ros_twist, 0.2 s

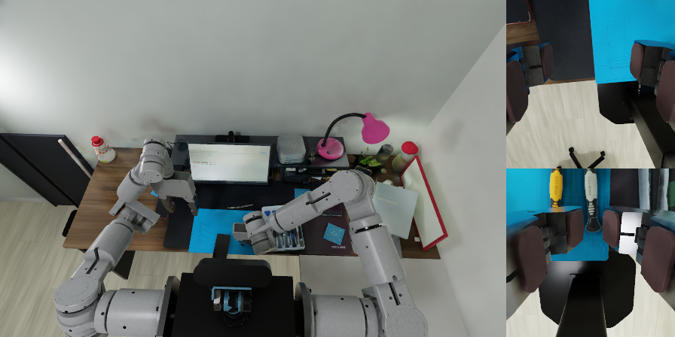R 365 -33 36, 17 0 -99, -6 -100 -1, 30. L 439 270 207, 0 0 -100, -13 -99 0, 94. Camera -104 -39 1334, 57 1 -82, 3 -100 1

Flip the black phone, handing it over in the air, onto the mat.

right_twist: {linear: {x: -0.042, y: 0.061, z: 0.067}, angular: {x: 0.41, y: 0.03, z: 0.01}}
right_gripper: {position: 0.068}
left_twist: {linear: {x: 0.000, y: 0.000, z: 0.000}, angular: {x: 0.00, y: 0.00, z: 0.00}}
left_gripper: {position: 0.095}
